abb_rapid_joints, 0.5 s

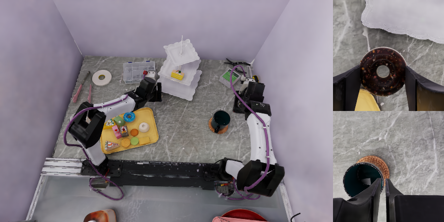R joints -10 67 59 -42 -4 -5, 293 -347 172, 64 -4 -77, -5 -100 0, 10. L joints -34 101 63 -2 -12 -26, 395 58 93, 74 -26 -63, -16 -96 21, 60. Camera -161 -13 972, 46 1 -89, 4 -100 1
T_ROB_R: MoveAbsJ [-9.6,67.3,58.7,-42.4,-3.9,-5.4], vmax, fine, tool0;
T_ROB_R: g_MoveTo 9.6;
T_ROB_L: MoveAbsJ [-34.3,100.6,62.9,-2.5,-11.7,-25.6], vmax, fine, tool0;
T_ROB_L: g_MoveTo 60.0;

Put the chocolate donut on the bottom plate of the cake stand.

T_ROB_L: MoveAbsJ [-29.3,99.0,50.6,28.6,5.1,-3.4], vmax, fine, tool0;
T_ROB_L: g_MoveTo 55.8;
